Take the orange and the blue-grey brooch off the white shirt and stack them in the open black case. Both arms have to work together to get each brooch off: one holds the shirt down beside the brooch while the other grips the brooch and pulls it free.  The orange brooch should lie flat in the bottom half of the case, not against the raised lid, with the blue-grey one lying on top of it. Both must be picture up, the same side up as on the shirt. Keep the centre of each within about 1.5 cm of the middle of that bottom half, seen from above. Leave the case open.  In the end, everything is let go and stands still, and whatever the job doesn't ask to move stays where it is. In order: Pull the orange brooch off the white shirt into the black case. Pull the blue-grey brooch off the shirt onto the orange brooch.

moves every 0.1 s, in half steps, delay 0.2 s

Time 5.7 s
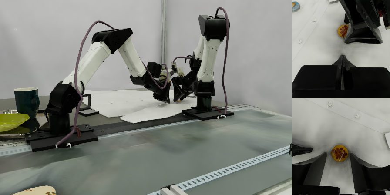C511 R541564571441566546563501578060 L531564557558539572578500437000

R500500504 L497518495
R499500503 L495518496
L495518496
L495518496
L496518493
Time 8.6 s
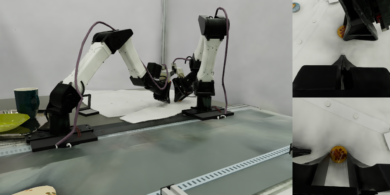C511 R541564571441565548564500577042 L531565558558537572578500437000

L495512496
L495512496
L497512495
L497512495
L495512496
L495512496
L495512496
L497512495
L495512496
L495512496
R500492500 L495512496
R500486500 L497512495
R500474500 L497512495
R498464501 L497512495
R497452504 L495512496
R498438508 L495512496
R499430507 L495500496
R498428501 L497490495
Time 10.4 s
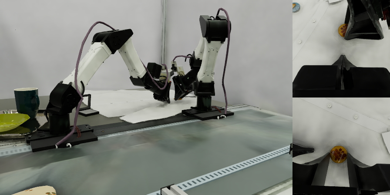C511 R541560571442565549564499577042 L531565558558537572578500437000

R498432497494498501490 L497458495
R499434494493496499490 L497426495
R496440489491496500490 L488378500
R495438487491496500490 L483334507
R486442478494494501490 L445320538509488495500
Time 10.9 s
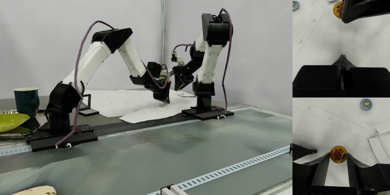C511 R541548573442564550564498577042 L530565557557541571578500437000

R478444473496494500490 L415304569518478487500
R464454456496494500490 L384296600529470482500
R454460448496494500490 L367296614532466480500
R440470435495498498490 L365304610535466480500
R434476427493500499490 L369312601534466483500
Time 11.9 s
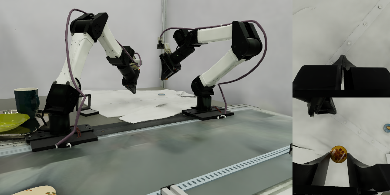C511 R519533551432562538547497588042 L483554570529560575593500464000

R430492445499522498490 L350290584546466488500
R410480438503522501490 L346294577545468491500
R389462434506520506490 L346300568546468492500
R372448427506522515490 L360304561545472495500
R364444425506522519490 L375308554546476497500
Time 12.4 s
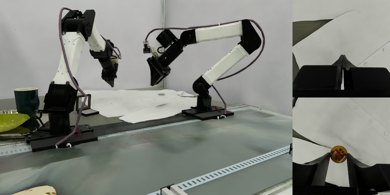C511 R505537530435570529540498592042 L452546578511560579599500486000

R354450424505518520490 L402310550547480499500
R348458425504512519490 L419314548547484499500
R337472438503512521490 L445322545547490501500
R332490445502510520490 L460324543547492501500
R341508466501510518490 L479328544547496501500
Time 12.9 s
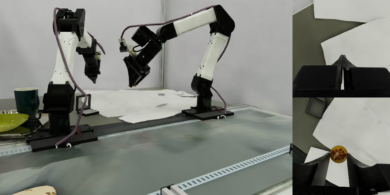C511 R481536511436571529538496592042 L430542581498560580600500502000

R348516482503508517490 L488332544547498501500
R373512498503508517490 L492332543548498500500
R389506510503506517490 L492334543549498502500
R414496518503506517490 L492334543549498502500
R432488522502504515490 L492334543549498502500
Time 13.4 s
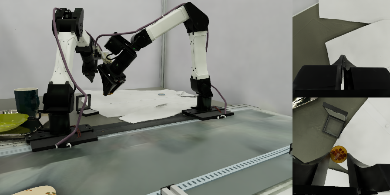C511 R457544502435570529538497592042 L427541581497561579600500504000

R452482520502504512490 L492338543547498501500
R462476514501502511490 L492356539544498501500
R468476513503502510490 L494394531535498501500
R473478513502502508490 L496448518521500500500
R475480512502504508490 L500496512507500501500
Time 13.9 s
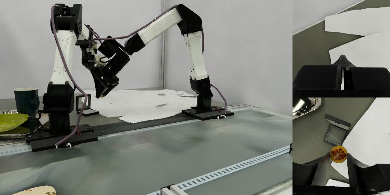C511 R450546504433568530539498592042 L426521585496546589600500504000

R475480512502504508490 L500520509
R479482512502504508490 L500526504
R487488510 L502528503
R496496509 L501528502493500499500
R499498507 L501528502493500499500
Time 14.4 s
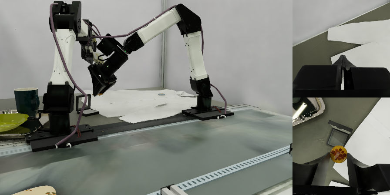C511 R447544504431566530539500592042 L426517587496540591600500504000

R500500504 L501528502493500499500
R500500504 L500520500
L501508497
hold
L501498497
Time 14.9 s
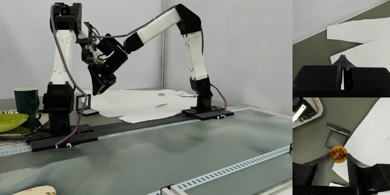C511 R447543505431565531541499591042 L426521587496542590600500504000

L501498497
L501498497
L501498497
L501496497
L502496499
L500494500
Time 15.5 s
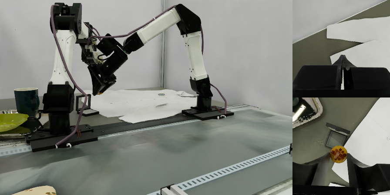C511 R447543505431565532541498591042 L426521587496543590600500504000

L500492500
L500494500
L500494500
L500496500
L500496500
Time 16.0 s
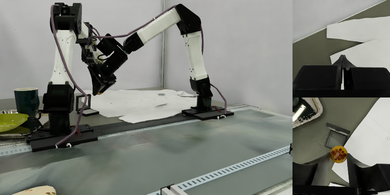C511 R447543505431565532541498591042 L426521587496544590600500504000

R493508499 L500496500
R487516501 L500496500
R467538502499498498490 L500496500
R454554503 L500496500
R447558504500496500490 L500496500
R452554500498494501490 L500496500
R462534494497492504490 L500496500
R470518492496492505490
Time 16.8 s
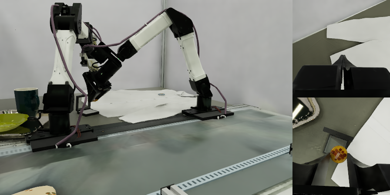C511 R441553507433566534542496591042 L426521587496544590600500504000

R478510489496492505490
R482510489496494505490
R488516491497494502490
R492520491
R496520493
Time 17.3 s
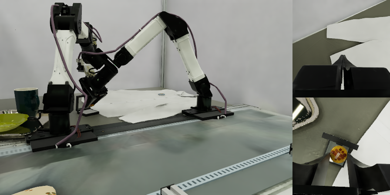C511 R437557507432565533541497591042 L426521587496544590600500504000

R498522492
R501518493
R505516493
R507514492
R508514493
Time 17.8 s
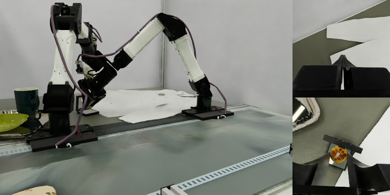C511 R435559507430564532540498591042 L426521587496544590600500504000

R508514493
R509514495
R509514495
R510514497
R508512498
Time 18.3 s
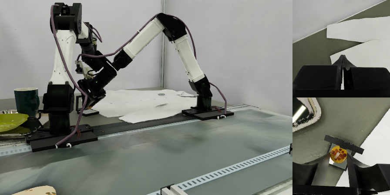C511 R435559506430564531540499592042 L426521587496544590600500504000

R507510501
R504506500
R503502501
hold
hold
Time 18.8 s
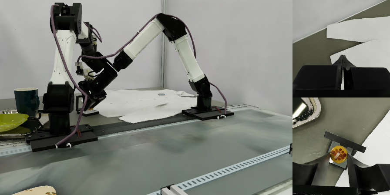C511 R436561506431566530538499592042 L426521587496544590600500504000

hold
R498498501500502500514
R501500502500502500512
R499500503500502500510
R499500503
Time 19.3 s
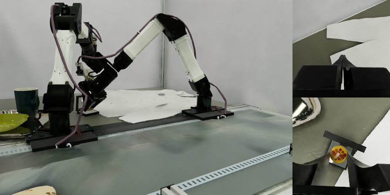C511 R436561506431566530538499592048 L426521587496544590600500504000

R498498501
R500498500
R503488498
R507478496
R522460494
R536440491
R564410496
R588384501
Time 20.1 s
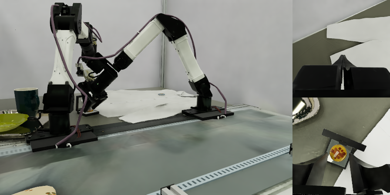C511 R437561506432567530538498592054 L426521587496544590600500504000

R606388541501506506500
R611404580500512504500
R614438617502516499500
R612462641502518495500
R608476639501512493500
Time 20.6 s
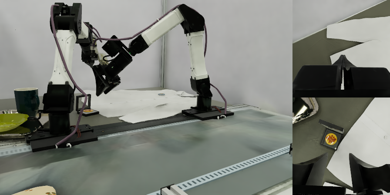C511 R452543512430564532542500591054 L426521587496544590600500504000

R606482627501506493500
R603488621500506496500 L512504500502502499500
R599494619500506496500 L523508501502504499500
R598504617500508496500 L556518501503510501500
R595508616499508498500 L584532499502514499500
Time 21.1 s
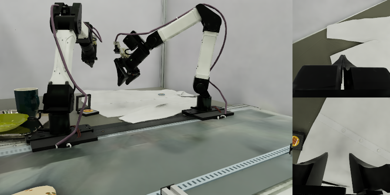C511 R474538546438565545558499581054 L426520587496543590600500504000

R591514614499506498500 L632552497502522499500
R587510614500506500500 L665570495499526498500
R577506617502504503500 L676576495500528500500
R572504620504504507500 L675582498502528499500
R571510623503504505500 L670594501500526500500
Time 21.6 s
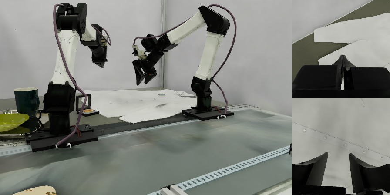C511 R494541570449568553570498571054 L445522587507539592600500492000

R570514624503504505500 L666616505496524500500
R563514625504502507500 L665640508494528501500
R554502633509502509500 L665644513495534503500
R540498629513498511500 L661632529497530502500
R534502618515494510500 L659614542501524502500
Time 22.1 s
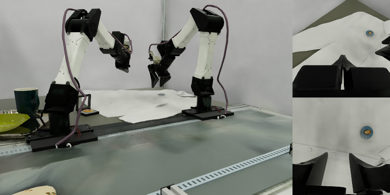C511 R515549595459571557581500559054 L478530587526534590596500472000

R523502597515490510500 L643604550503520501500
R513500580514488508500 L628610548501516502500
R500488562514488508500 L593612539496512505500
R491480549516488507500 L563610534494508506500
R485474534514490508500 L535600517491506508500
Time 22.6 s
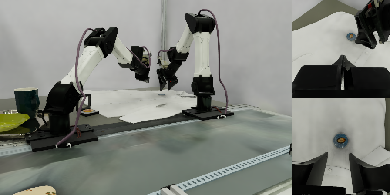C511 R527557613461571559584501555054 L506543596539529587591499460000

R481472524513490507500 L522592506487504510500
R481472520511490508500 L517584493487504510500
R483472519510492506500 L515580489484504509500
R483472519510492506500 L512584484484504509500
R482474517510492506500 L512584484484504509500
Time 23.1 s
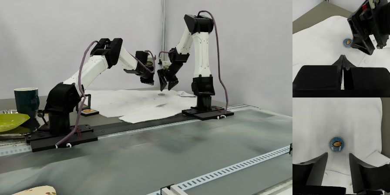C511 R527557616460570559583500556054 L511547602540526588591499458000

R486476515509494504500 L512586484485504511500
R491484509506496503500 L512586484485504511500
R495492503 L510582485485504511500
R498496501 L508560486488504507500
L505526493496504505500
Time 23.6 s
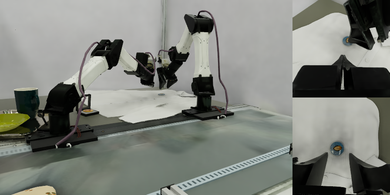C511 R525554618456566561581500558054 L512554601540530586591499458000

L500492500
L500478504
L500478504
L500478504
L500480504
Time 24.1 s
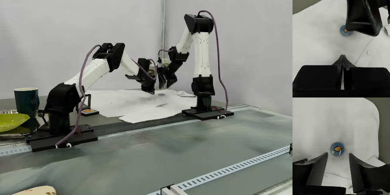C511 R525554618456566561581500559054 L512560599541536584590500456000

L498480505
L498480505
L497484504
L497486504
L497488502
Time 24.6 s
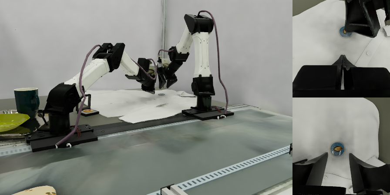C511 R525554618456566561581500559054 L513559599541534584590501456000

L497490502
L497490502
L498492501
L500492500
L500492500
L500492500
R497508502500500500506 L500498504
R493518504500500500506 L502504508
R487534510500500500505 L507520517
R481552511 L511532524
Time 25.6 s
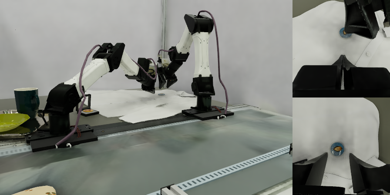C511 R525554618456565561581499559059 L513559600542533585590501456000

R479564507 L510556522
R480564502 L506606510489498504500
R483552498 L500642496480500509500
R488544495 L498642492480500509500
R491538491 L496614493483498507500
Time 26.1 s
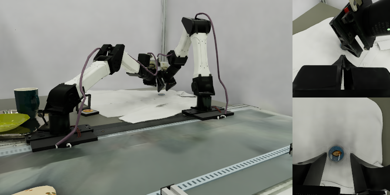C511 R523560621456565562581498559059 L515551604543525587590501456000

R492536486493500499500 L497586495487498505500
R492536482491500500500 L497574495489498504500
R494536481491500500500 L495572496489498504500
R494536481491500500500 L497574495489498504500
R494536481490500499500 L497574495489498504500
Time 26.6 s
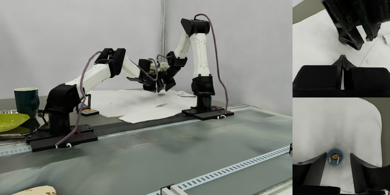C511 R523560623456563564581497559059 L515558604542528586590501456000

R494534481490500499500 L497572495489498504500
R495522487493500499500 L494560494489498504500
R499508494 L495538496493498504500
L495520496495498503500
L495518496495500503500
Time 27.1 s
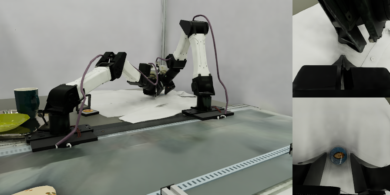C511 R522565620456566561581500559059 L515565604542531585590501456000

L495518496
L495518496
L497518495
L497516495
L497516495
L497516495
L497516495
L499516494
L499516494
L499516494
L497516495
L497514495
L497514495
L497514495
R502498499500500500470 L498518497
R502498499500500500470 L498520497
R502498499500500500478 L498522497
R502498499500500500488 L498526497
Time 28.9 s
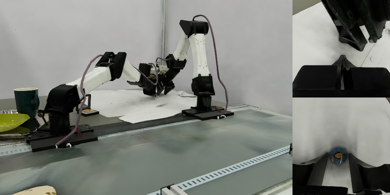C511 R522565620456566561581500559042 L515565604542531585590501456000

R502498499502500499488 L500526496
R500498500502500499488 L500524496
L500524496
L498526497
L498524497
L498524497
L498524497
L498524497
R500488500 L498524497
R500478500 L500524496
R500462500 L500524496
R500450500 L498524497
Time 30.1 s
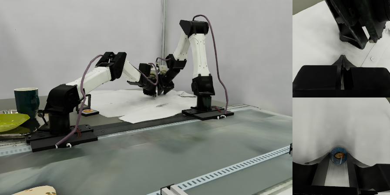C511 R522565620456566561581500559042 L515565604542531585590501456000

R501430506 L498524497
R502414512 L498524497
R516410496503496501490 L500512496
R527412475503494501490 L498500497
R540418448501492502490 L498468497
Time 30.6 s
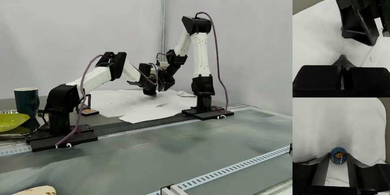C511 R523556618457566561581500558042 L515565604542531585590501456000

R545426429498490501490 L498436497
R538446408494488501490 L488388495497498502500
R526458396491486500490 L476338495
R498474382490482499490 L429326492499490498500
R472482373490478499490 L386308497507482496500
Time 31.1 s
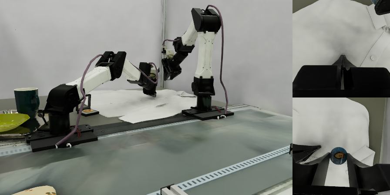C511 R532540610456563564581497558042 L514565603541536584590501456000

R437492359490474499490 L347292506517474490500
R412498348490474499490 L330272520527470487500
R403504344490478499490 L331266526535470485500
R409504347488484500490 L343268522538470486500
R416504355487490498490 L352278510537470488500
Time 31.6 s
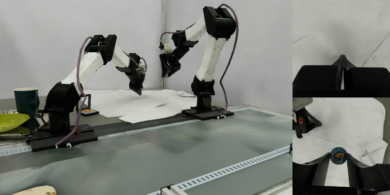C511 R521533581445562556569496572042 L486558596527554580595500468000

R422506361489494497490 L353286500535470489500
R423508362490498494490 L354296493536472491500
R427508367492500493490 L348300487536472491500
R427504371494504494490 L355310487536474494500
R424496377495506496490 L369318487536476496500
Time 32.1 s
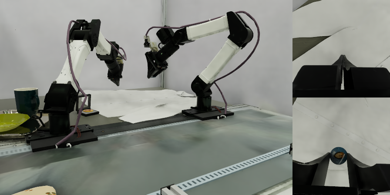C511 R501532549436564542554499584042 L455545591511556582599501486000

R415480381500508500490 L398328491536482496500
R407470383500506504490 L420340492537486497500
R398474383501502506490 L448348502537490497500
R392480386501496506490 L465354508538494499500
R375496400501498506490 L486356515538498499500
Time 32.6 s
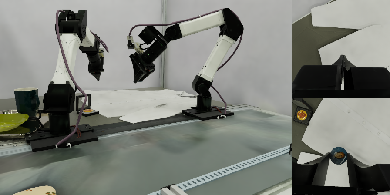C511 R487533523435567535545498589042 L433539585500557582600501499000

R359510409501500506490 L493358520540500498500
R356524436500502509490 L501358522541500500500
R355530455500502512490 L499356523541500500500
R375526478499500514490 L500354525543500499500
R388518489499500514490 L500354525543500499500
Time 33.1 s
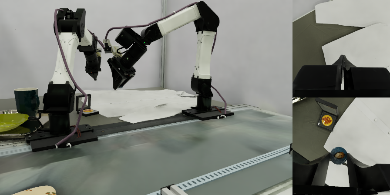C511 R466538505435570532540495592042 L431539583499559581600501501000

R411508497499500514490 L500358525541500500500
R428498499498498513490 L500376525538500499500
R448492497499498510490 L500404525531500498500
R460488495499496510490 L501440522522500499500
R467488494499498507490 L501472518513500499500
